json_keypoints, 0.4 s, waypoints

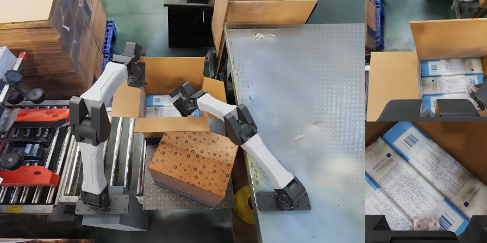R 480 14 194, 36 33 -87, 69 -72 1, 43. L 491 224 421, 50 -5 -86, -5 -100 4, 0. Camera -122 46 1212, 48 -1 -88, -2 -100 0
{"right": {"points": [436.5, -25.9, 298.7, 458.2, 36.6, 193.8, 501.5, -8.9, 194.4]}, "left": {"points": [431.6, 230.7, 525.0, 491.0, 214.1, 421.5, 491.9, 234.1, 420.8]}}

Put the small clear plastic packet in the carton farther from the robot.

{"right": {"points": [440.2, -20.8, 282.2, 466.8, 44.4, 180.7, 507.1, 2.5, 181.1]}, "left": {"points": [431.6, 231.1, 525.4, 490.7, 214.0, 421.9, 491.8, 233.9, 421.1]}}
